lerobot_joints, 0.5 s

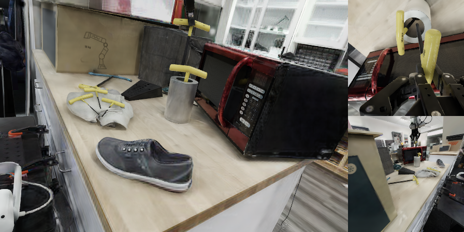R joints 9 9 -8 -90 -19 107 44, 650 -65 343, 14 -33 -93, 65 74 -16, 19. Camera 144 -657 307, 61 70 -38, 79 -59 18
{"j1.pos": 8.9, "j2.pos": 9.2, "j3.pos": -8.4, "j4.pos": -89.8, "j5.pos": -18.9, "j6.pos": 106.9, "j7.pos": 44.1, "grip.pos": 22}

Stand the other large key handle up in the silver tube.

{"j1.pos": 9.2, "j2.pos": 8.6, "j3.pos": -9.3, "j4.pos": -102.5, "j5.pos": -22.2, "j6.pos": 118.7, "j7.pos": 48.7, "grip.pos": 0}
